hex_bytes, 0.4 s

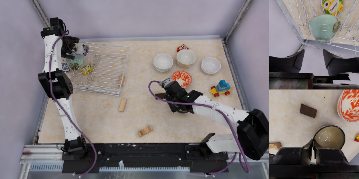R 176 893 391, -12 87 48, 88 -13 45, 5. L -419 792 707, -1 92 39, -23 38 -90, 70. Camera 957, -3 88 48, 100 3 0

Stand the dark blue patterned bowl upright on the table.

7AD80284B7E47F17DFFFF81A8128887B880B81A361
